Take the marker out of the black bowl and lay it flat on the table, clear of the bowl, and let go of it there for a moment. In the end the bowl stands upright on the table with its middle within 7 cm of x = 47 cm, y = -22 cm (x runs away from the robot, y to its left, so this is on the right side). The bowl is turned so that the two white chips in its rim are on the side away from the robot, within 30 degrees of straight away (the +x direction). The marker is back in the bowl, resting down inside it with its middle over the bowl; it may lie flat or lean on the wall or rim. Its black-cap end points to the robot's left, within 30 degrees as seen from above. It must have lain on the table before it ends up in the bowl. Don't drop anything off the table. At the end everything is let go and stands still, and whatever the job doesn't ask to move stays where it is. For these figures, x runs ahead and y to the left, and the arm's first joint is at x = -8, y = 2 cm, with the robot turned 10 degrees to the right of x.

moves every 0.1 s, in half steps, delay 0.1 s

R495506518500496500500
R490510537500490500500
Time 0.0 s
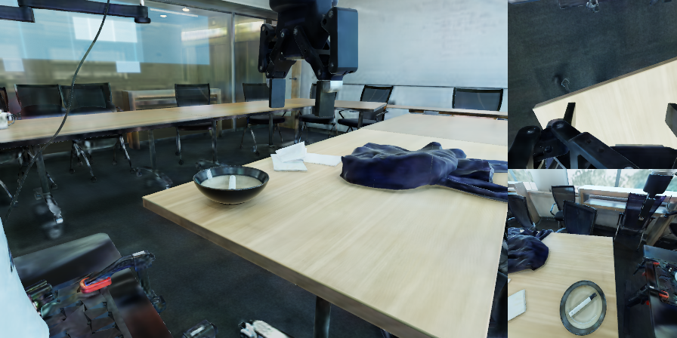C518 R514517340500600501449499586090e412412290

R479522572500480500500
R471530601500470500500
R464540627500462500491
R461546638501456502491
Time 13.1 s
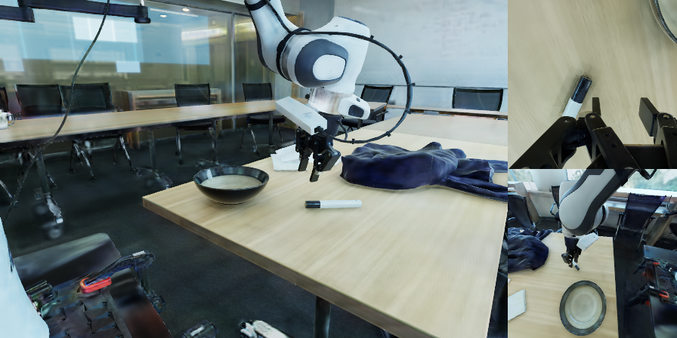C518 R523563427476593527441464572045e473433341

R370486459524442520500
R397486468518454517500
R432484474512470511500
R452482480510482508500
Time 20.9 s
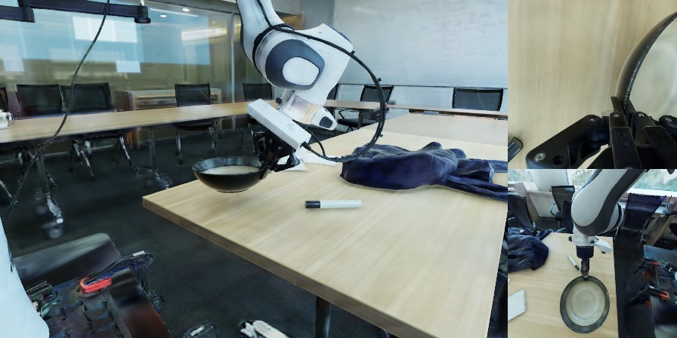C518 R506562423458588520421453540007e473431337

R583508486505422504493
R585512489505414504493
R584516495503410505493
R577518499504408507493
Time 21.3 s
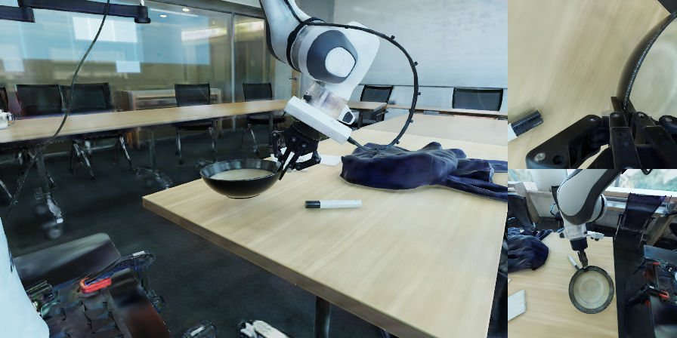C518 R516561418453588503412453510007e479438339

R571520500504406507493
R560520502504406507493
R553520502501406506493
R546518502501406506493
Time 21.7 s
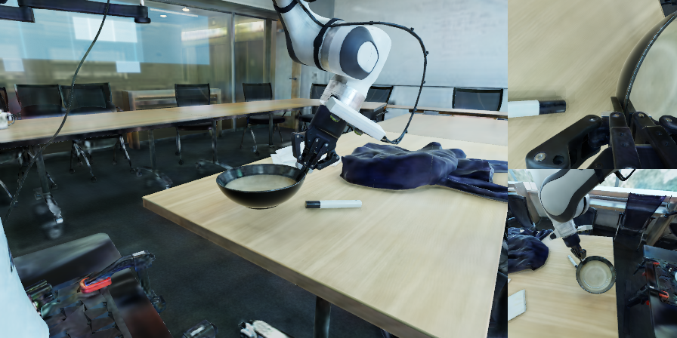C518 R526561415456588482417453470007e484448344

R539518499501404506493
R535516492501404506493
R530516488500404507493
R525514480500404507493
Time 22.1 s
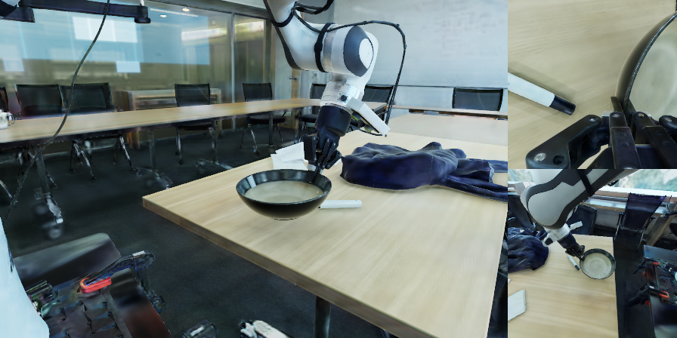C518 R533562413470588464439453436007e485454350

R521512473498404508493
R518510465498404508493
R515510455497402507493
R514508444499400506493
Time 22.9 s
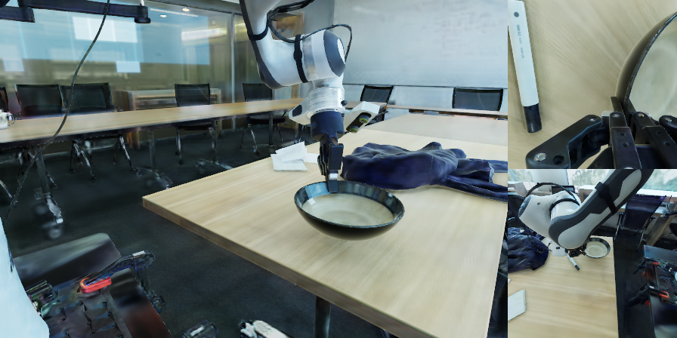C518 R544565403510587452515451414007e481445346

R508512400496402505493
R504518405496412505493
R503520415497422507493
R497522438499442506493
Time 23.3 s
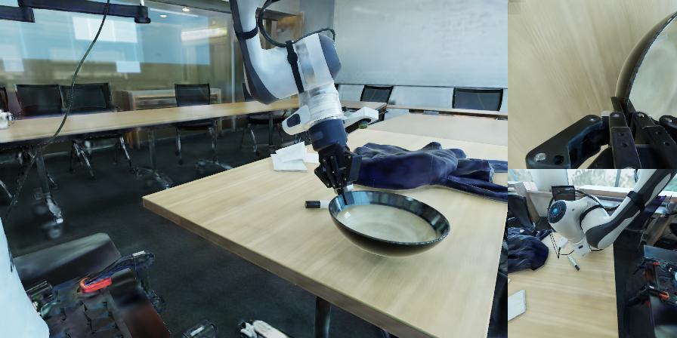C518 R549569389530587461551451429007e478436338

R493524459498458504493
R488518481499472503493
R488514496499480503493
R488508503499484503493
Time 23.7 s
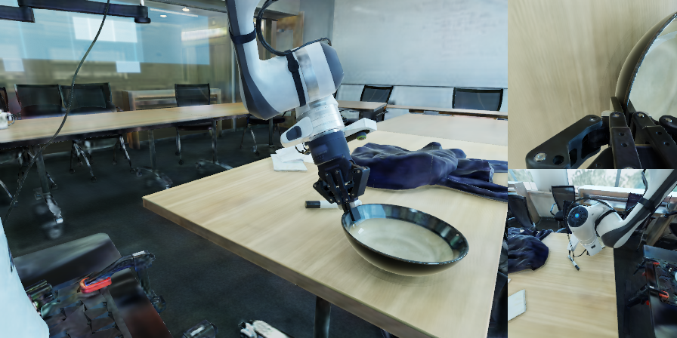C518 R549572384533587463557450435007e478434335

R490508504499486503493
R492508505501486502493
R492508505501488502493
R492506505501488502493
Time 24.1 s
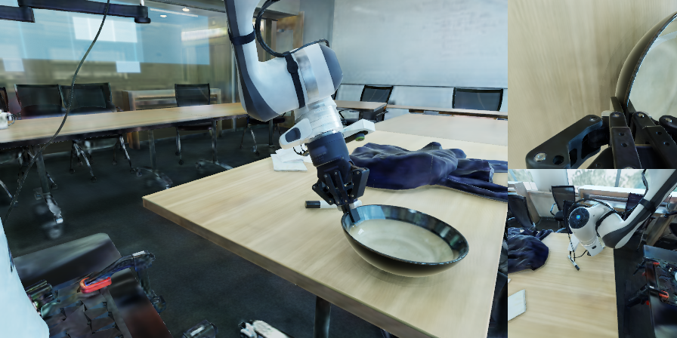C518 R549572384534587463558450436007e478434335

R490506506502488503493
R490506506502488503538
R490506506502488503538
R492506505501490502536
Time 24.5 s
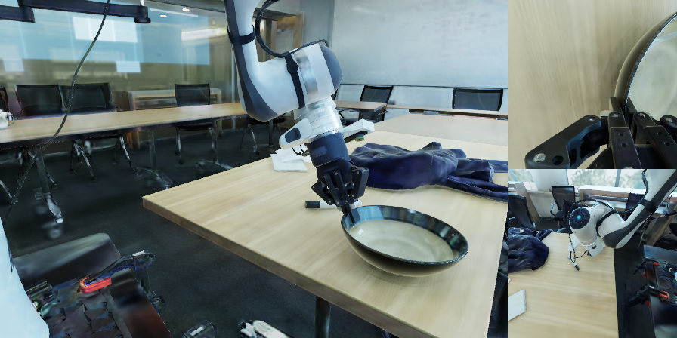C518 R549572385534587464560451437019e478434335

R491506501499494503526
R490508499499498503516
R494508499499500503506
R497506499
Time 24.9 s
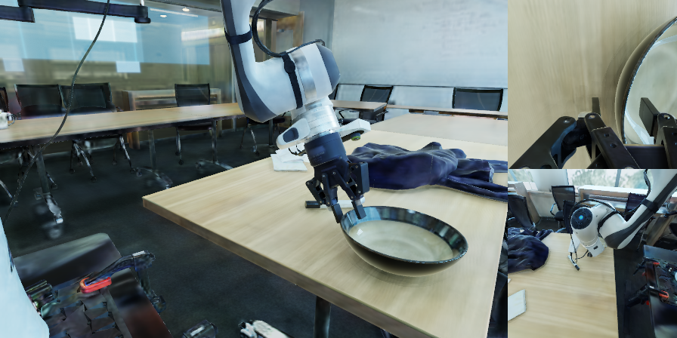C518 R548572385535587465562451439046e477433335

R500504500
R499504503
R499504503
R499504503
R499504503
R499504503
R499504503
R499504503
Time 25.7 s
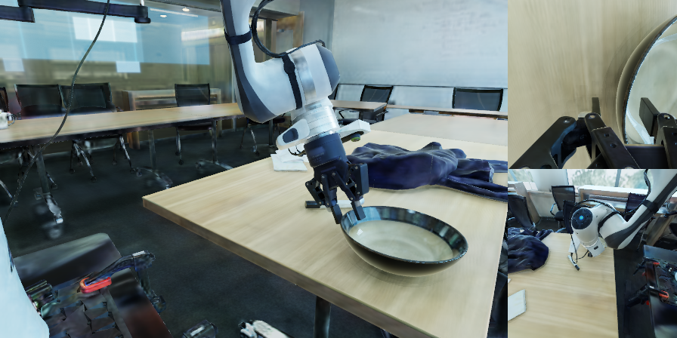C518 R548572385534587465562451439046e477433335

hold
hold
hold
hold
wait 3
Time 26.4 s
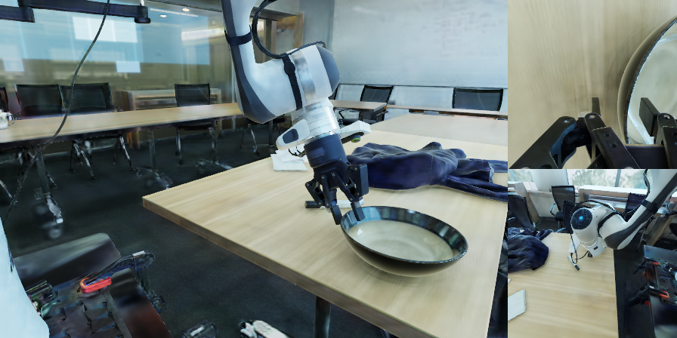C518 R548573385534587465562451438046e477434335

hold
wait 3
R494482506
R486464511
R479438530505510504500
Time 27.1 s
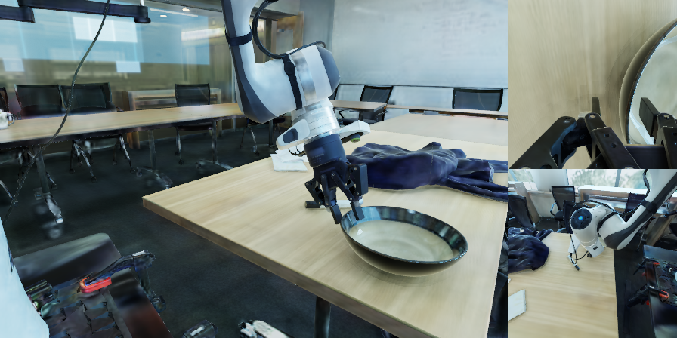C518 R547572387533588466562453437046e476433335

R473416540510520508500
R483422567518538514500
R494438584526550519500
R511470609535562523500
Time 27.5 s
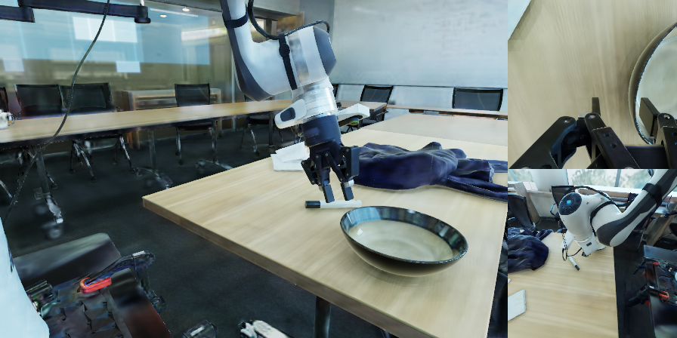C518 R543561399520594472552465422046e476433336

R525498623544572525500
R533520624544572522500
R534532618541570517500
R529532595534556512500
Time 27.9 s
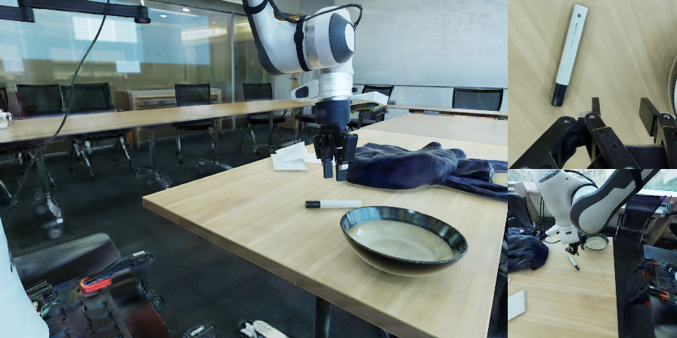C518 R546561417503599490526489404046e481439337

R523526578526546507500
R516516551517532504500
R512508535510522501500
R509504518506514499500
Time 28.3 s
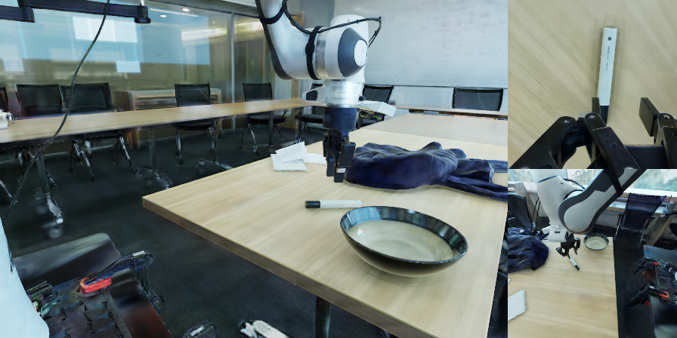C518 R548564425499600498513498401046e485444339

R508502509504510500500
R505502504502508499500
R506502501502508499500
R504502500502508499500
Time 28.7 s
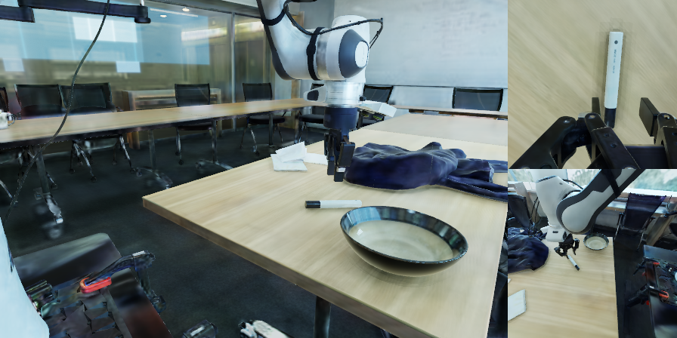C518 R548564426499600499512499401046e485445339

R503504498502508499500
R503504498502506499500
R501504497
hold
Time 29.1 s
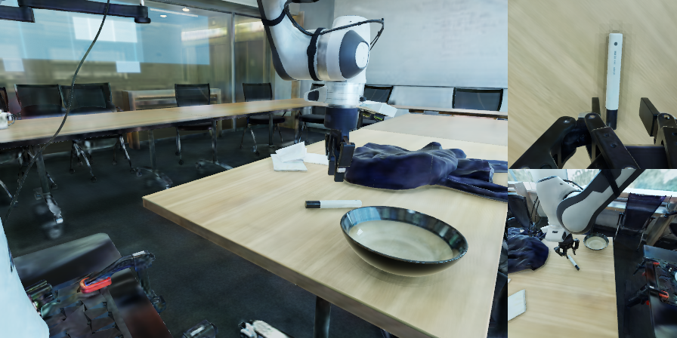C518 R549564426500600500509500400046e485445339

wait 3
R498498497
R500498496
R500498496
R502498496
R502496496
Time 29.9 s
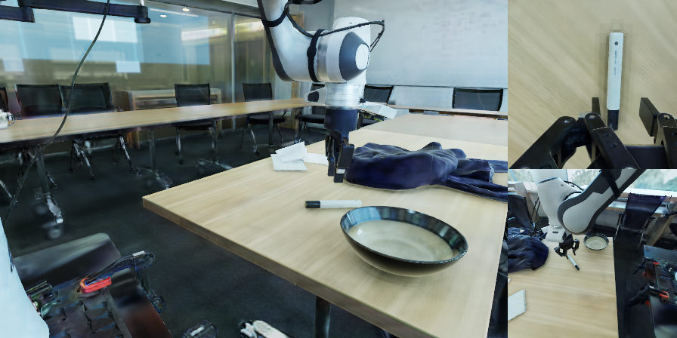C518 R549564426499600500508500400046e486445339

R501496497
R501496497
R501496497
R501496497
R499496498
hold
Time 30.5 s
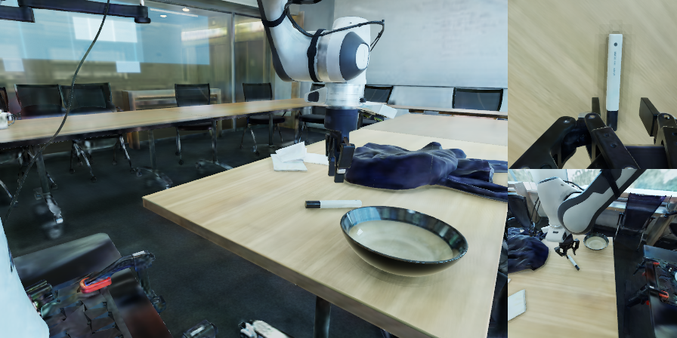C518 R549564426500600500509500400046e486445339

hold
hold
hold
hold
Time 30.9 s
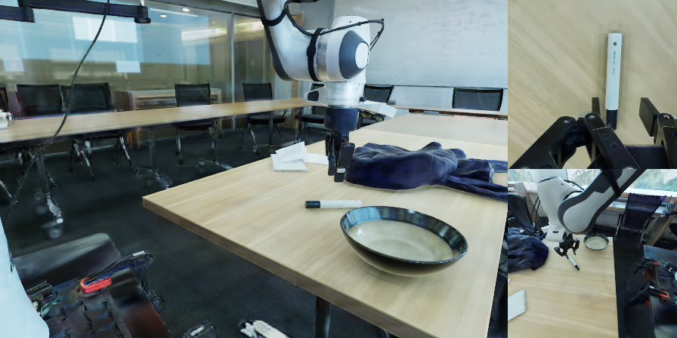C518 R548564426500600500509500400046e486445339

hold
R499524498
R499546498
R499576498
R503602501500498500500
R505600504
R506590510
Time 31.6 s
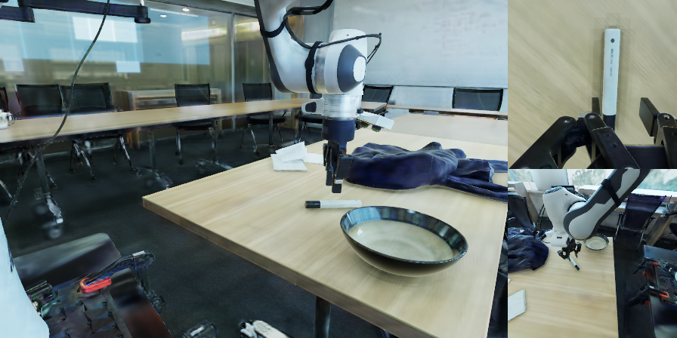C518 R547574424500600499509499400046e487447340

R508564514
R512542516
R515524517
R515514517
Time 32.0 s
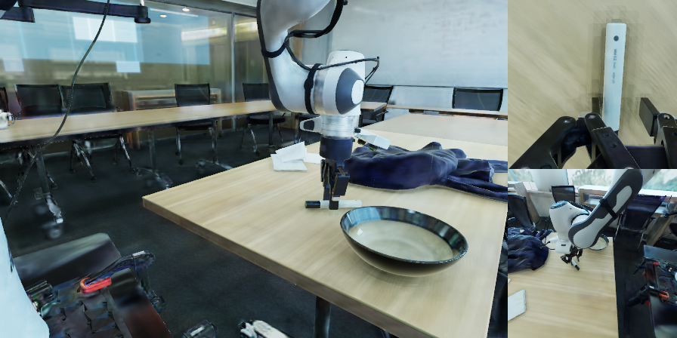C518 R546581424499600499510499400046e489451341

R515512517
R514514515
R510514512499500498460
R505512508500500500460
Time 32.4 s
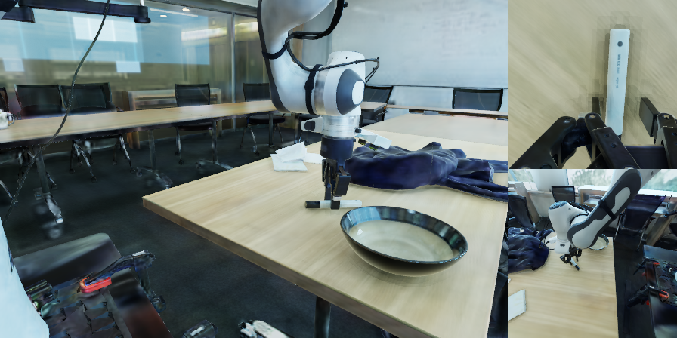C518 R548582425500600499510499400037e489453342

R503508505500500500460
R503502501500500500469
R502498499500500500479
R498500497498500501482
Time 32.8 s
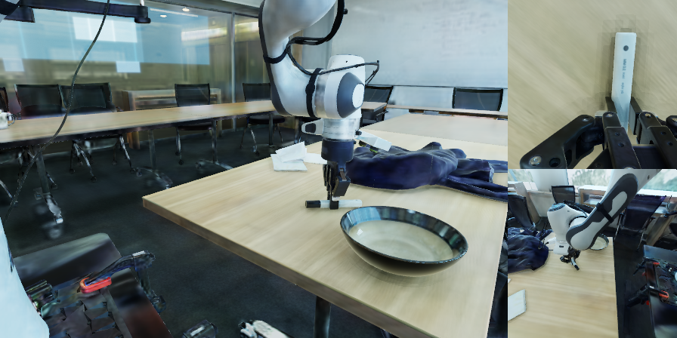C518 R548583426500600500510500400018e490454343

R498498497498500501482
R498498497498500501482
R498476497
R498454497
R497418492
R494384487
R492382479
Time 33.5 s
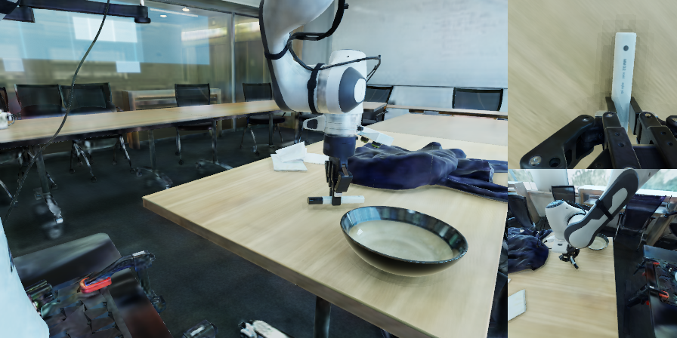C518 R550576427502600499510499400018e489451342

R489392471
R484426470
R477454472501498506490
R473476477503496508490
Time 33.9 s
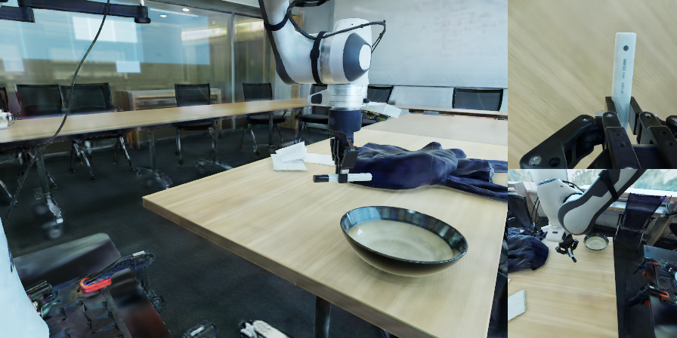C518 R552564425503600498508498400018e486446339

R474486481503496508490
R476488484501496506490
R478486488501496506490
R479484489501496506490
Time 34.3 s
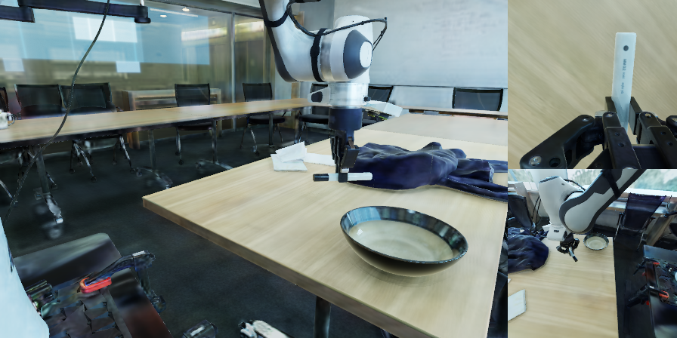C518 R552564424502600498508498400018e486444338

R479484489501496506490
R481484488500496504490
R486488490
R491492494
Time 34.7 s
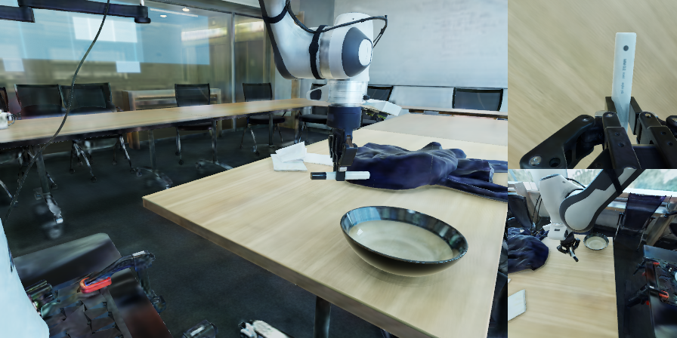C518 R549562423500600499509499400018e485443338

R496498498
hold
R501504502
R504504502
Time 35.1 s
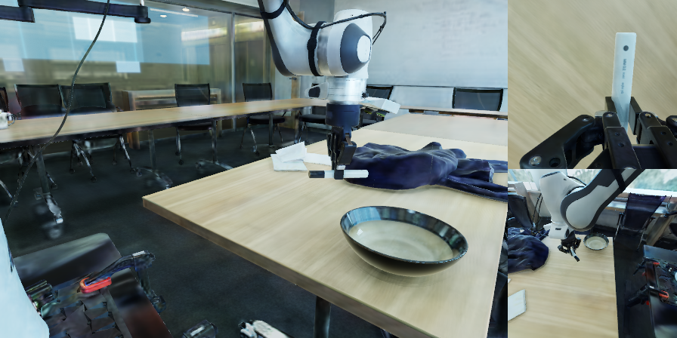C518 R549562422500600499510499401018e484442337

R504502502
R504502502
R504502502
R502502503
R502502503
R502502503
R502502503
R502502503
R502502503
R502502503
R502502503
R502502503
R508502486503508501490
R512502466502514499490
R521502428502530499490
R527502396502546499490
R528498364501558497490
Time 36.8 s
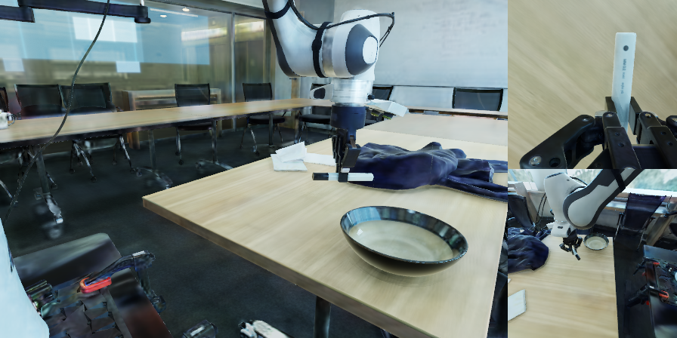C518 R552563416498600499500499400018e485441334

R528490345501566497490
R523486337498568497490
R519482335498570497490
R516488341497570495490
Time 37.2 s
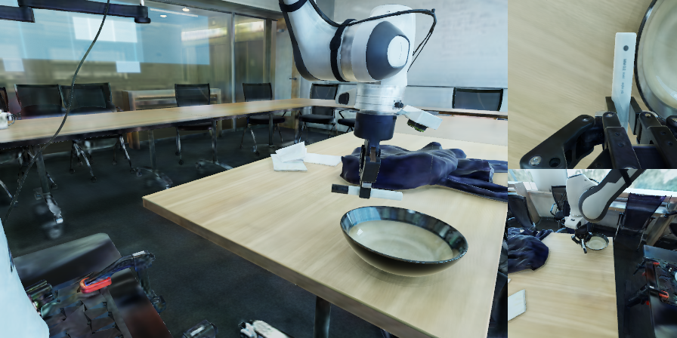C518 R560564393497600500468499405018e484436326

R513494348499568494490
R507518375500556496490
R501540400500546496490
R494552438500530496490
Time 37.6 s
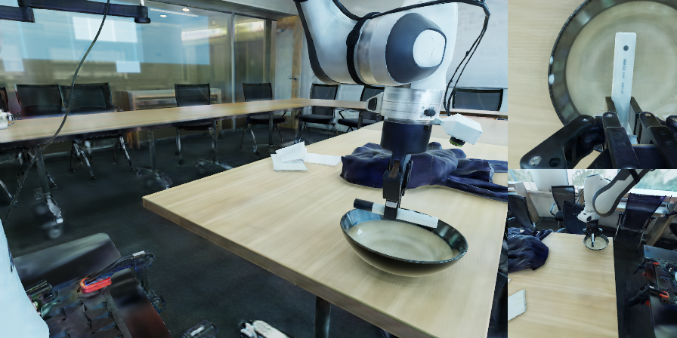C518 R564567373498600499442498419018e483433321

R490556469501518497490
R492546491501510497490
R496536500501506497490
R498524501500506496490
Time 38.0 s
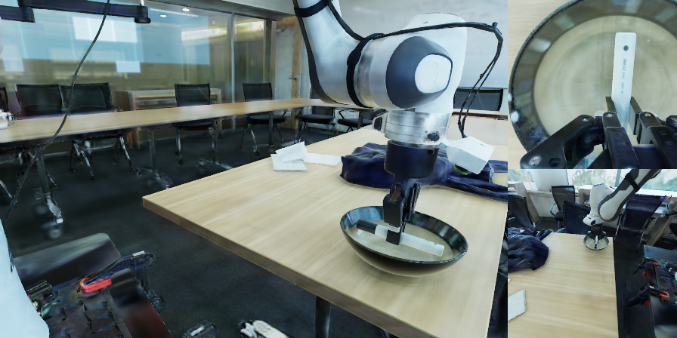C518 R562575369497600500437498422018e485435320

R500514500500504496490
R502508499499504494490
R502504499499504494490
R502502499499504494490
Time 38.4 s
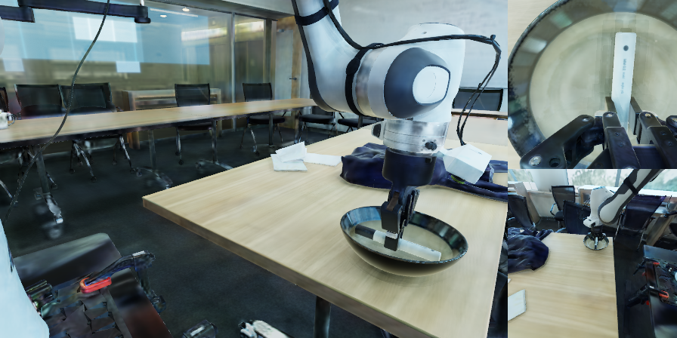C518 R563576369497600500437499423018e486435320

hold
R501502497498502497527
R501502497498502497527
R499500498498502497527
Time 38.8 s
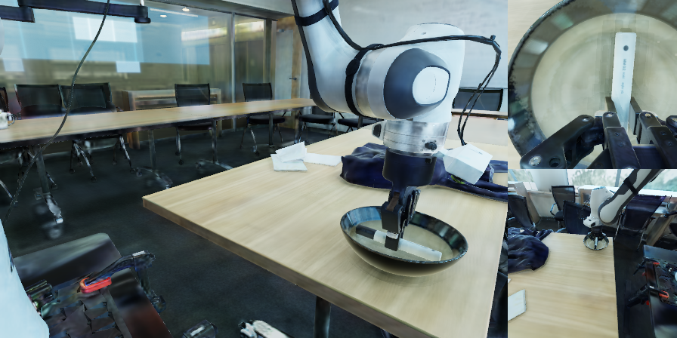C518 R563576369498600500436499423032e486436320

R499500498498502497518
R498500497499500498508
R498498497
R500496496
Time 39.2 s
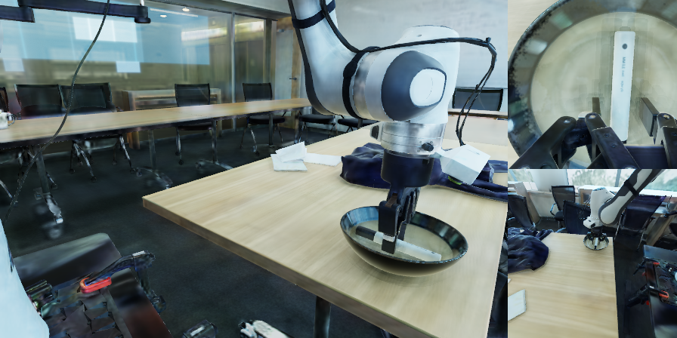C518 R563577369499600500436499423045e486435320

R501496497
R501494497
R499494498
R499494498
R499496498
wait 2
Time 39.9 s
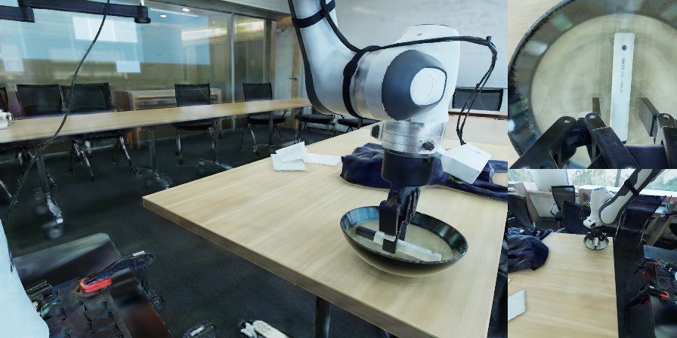C518 R563576369499600500436500423045e486435320

hold
hold
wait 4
R499480503
R499460503
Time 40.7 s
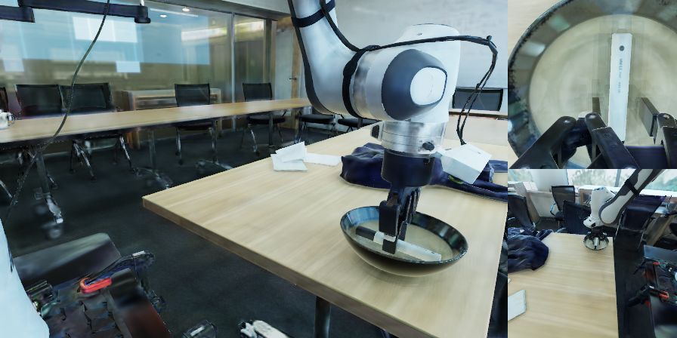C518 R563575369500600500436500424045e484434320

R498422501500500500520
R496392498498500501520
R493378497499500503538
R489374497499500503528
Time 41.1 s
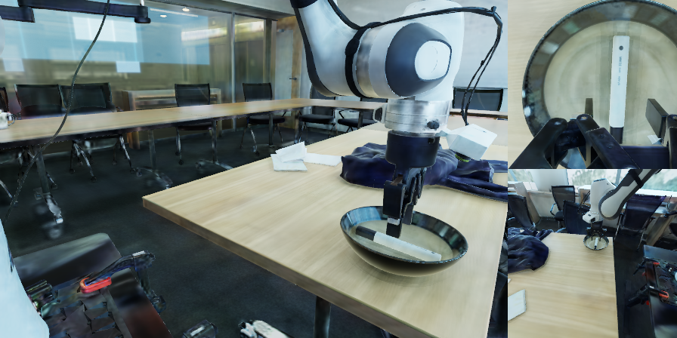C518 R565561369501600499436500423073e479429318

R486400500500500504523
R486426500502500503513
R485458502503500505500
R488478503503500505500
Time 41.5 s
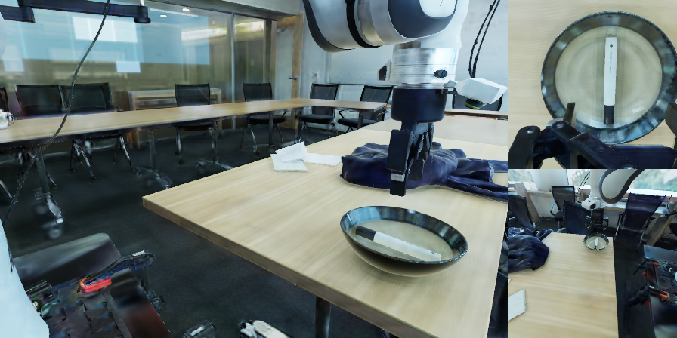C518 R564549368502600498436500423091e473424317

R490492504504500507500
R492498505504500507500
R493500507503500505500
R494498509503500505500
